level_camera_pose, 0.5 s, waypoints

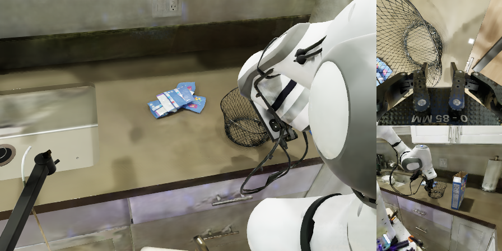R 242 636 615, -14 95 29, 41 33 -85, 43. Camera 734, 3 71 70, 100 -5 0
R560659404486595529541533415043

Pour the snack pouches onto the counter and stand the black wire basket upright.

R561637401486594530541533415088
